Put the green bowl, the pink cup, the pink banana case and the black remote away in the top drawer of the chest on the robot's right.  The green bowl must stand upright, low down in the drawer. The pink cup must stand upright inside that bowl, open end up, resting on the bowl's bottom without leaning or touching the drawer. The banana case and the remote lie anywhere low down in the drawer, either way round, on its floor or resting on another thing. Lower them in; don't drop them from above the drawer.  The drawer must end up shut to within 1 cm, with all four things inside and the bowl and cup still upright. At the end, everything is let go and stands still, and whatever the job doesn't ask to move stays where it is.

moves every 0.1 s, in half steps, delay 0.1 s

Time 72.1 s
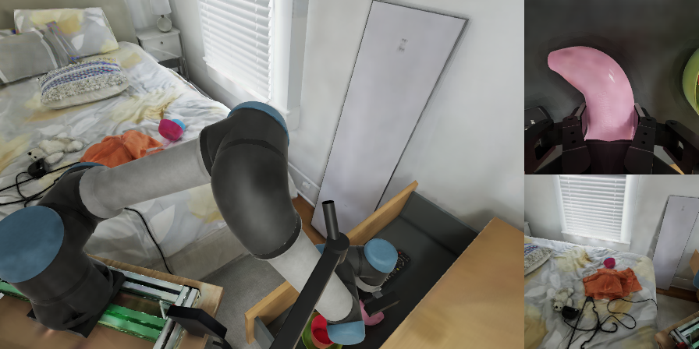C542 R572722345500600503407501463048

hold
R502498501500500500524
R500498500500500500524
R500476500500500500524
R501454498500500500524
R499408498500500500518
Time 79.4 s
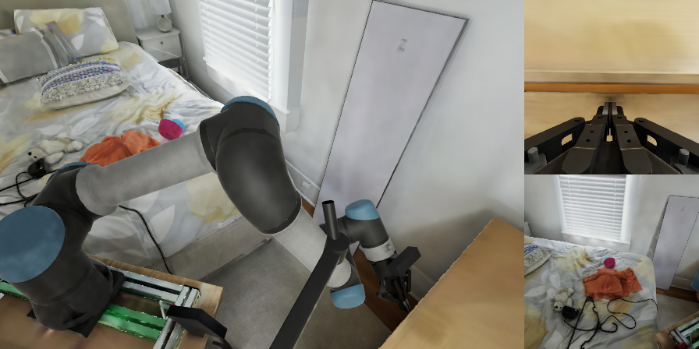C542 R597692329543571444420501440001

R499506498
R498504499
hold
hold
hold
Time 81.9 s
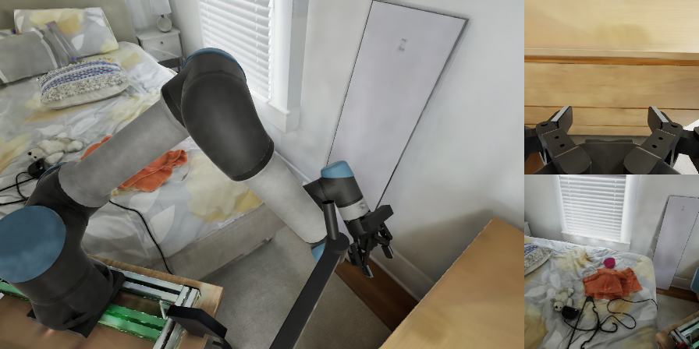C542 R581675349543571444420500440085

hold
hold
hold
hold
hold
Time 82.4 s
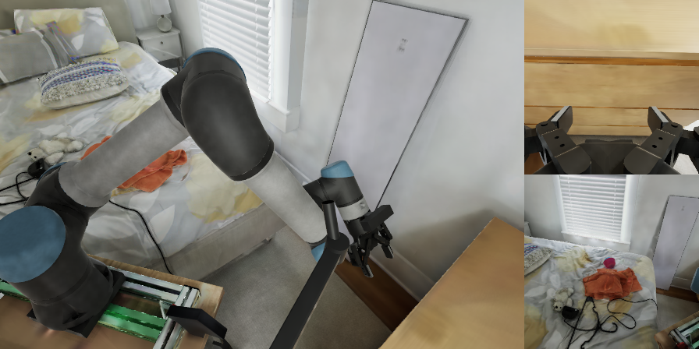C542 R581675349543571444420500439085

hold
hold
hold
hold
hold
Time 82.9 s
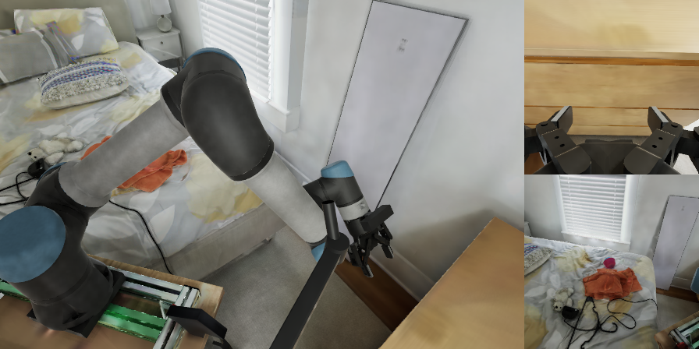C542 R581675349543571444420500440085

hold
hold
hold
hold
hold
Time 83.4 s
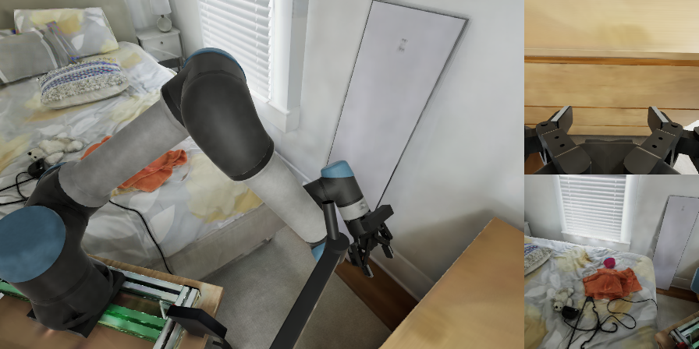C542 R582675349543571444420500440085

done
